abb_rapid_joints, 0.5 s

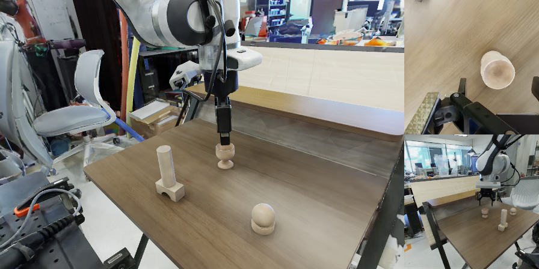R joints 3 44 -4 -95 3 141 41, 686 -6 91, 2 0 -100, 69 72 1, 80. Camera 309 -370 355, 58 69 -44, 74 -67 -7
MoveAbsJ [3.3,43.7,-4.4,-95.2,3.3,140.8,41.0], vmax, fine, tool0;
g_MoveTo 79.9;

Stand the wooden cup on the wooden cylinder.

MoveAbsJ [3.4,45.3,-4.4,-92.8,3.7,139.0,41.8], vmax, fine, tool0;
g_MoveTo 79.3;
